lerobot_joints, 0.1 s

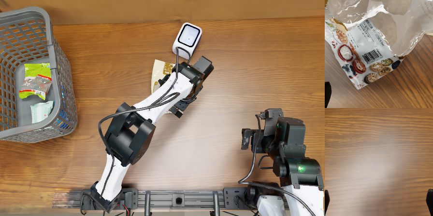R joints -4 41 35 -52 -3 -3, 206 -259 143, 56 1 -83, 1 -100 0, 99. L joints -39 126 104 -65 -6 -92, 348 -18 66, 10 4 -99, 78 -62 5, 101. Camera 33 34 904, 33 3 -95, -1 -100 -3
{"right_j1.pos": -4.1, "right_j2.pos": 41.1, "right_j3.pos": 35.3, "right_j4.pos": -52.1, "right_j5.pos": -3.4, "right_j6.pos": -2.5, "right_grip.pos": 97, "left_j1.pos": -39.5, "left_j2.pos": 126.5, "left_j3.pos": 103.5, "left_j4.pos": -64.7, "left_j5.pos": -5.8, "left_j6.pos": -91.6, "left_grip.pos": 99}

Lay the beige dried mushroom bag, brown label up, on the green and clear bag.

{"right_j1.pos": -4.1, "right_j2.pos": 41.1, "right_j3.pos": 35.3, "right_j4.pos": -52.1, "right_j5.pos": -3.4, "right_j6.pos": -2.5, "right_grip.pos": 97, "left_j1.pos": -39.9, "left_j2.pos": 126.5, "left_j3.pos": 96.9, "left_j4.pos": -59.5, "left_j5.pos": -9.0, "left_j6.pos": -94.0, "left_grip.pos": 100}
